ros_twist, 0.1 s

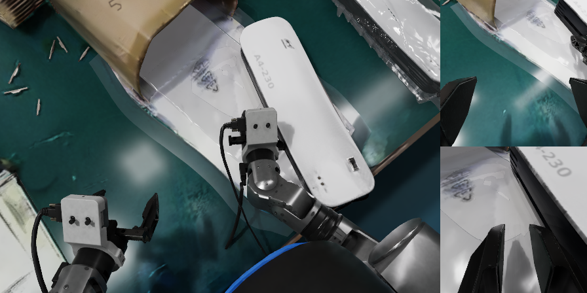R 309 -204 50, 79 -50 -36, -54 -84 1, 21. L 286 63 159, 55 -67 -49, -68 -70 20, 80. Camera 112 25 710, 26 -20 -94, -61 -79 0

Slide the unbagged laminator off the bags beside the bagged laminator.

right_twist: {linear: {x: -0.010, y: -0.151, z: 0.007}, angular: {x: -0.03, y: 0.02, z: -0.04}}
right_gripper: {position: 0.020}
left_twist: {linear: {x: 0.000, y: 0.000, z: 0.000}, angular: {x: 0.00, y: 0.00, z: 0.00}}
left_gripper: {position: 0.082}
